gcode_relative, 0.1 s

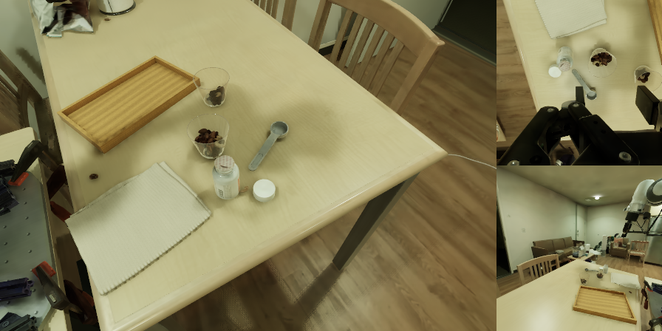R 347 -52 389, 24 -1 -97, 8 100 1, 56. Camera 354 -435 502, 30 53 -79, 86 -50 -1

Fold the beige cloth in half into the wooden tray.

G91 G1 X-3.1 Y-9.7 Z-26.4 A-0.1 B1.2 C1.0 S39.7
